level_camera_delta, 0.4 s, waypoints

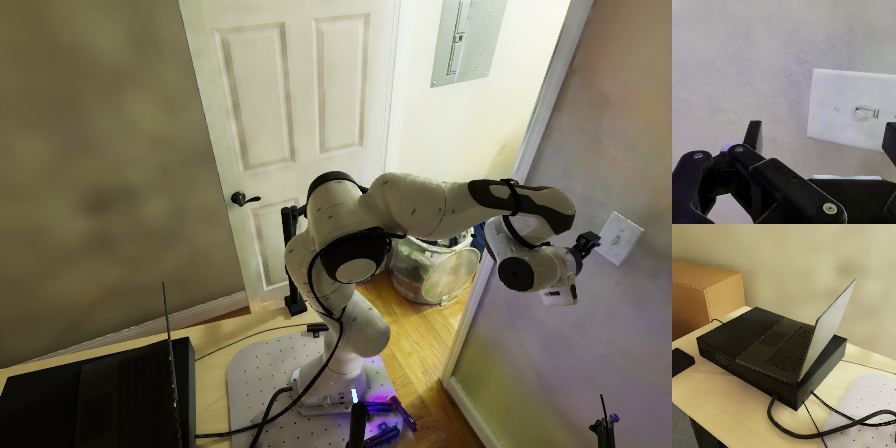R 617 692 679, 79 37 49, 31 -93 21, 84. Camera 1000, 0 65 76, 100 0 0

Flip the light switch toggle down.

done
